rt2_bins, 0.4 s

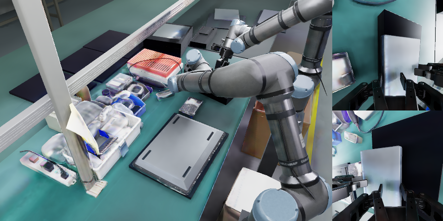R 424 -444 93, 10 48 -87, -19 -85 -49, 49. L 447 -338 89, -12 -55 -83, -17 -81 56, 48. Camera 108 835 936, 35 -67 -66, -89 -45 -1

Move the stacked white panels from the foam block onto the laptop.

0 127 146 127 129 129 130 114 126 147 128 129 129 130 114
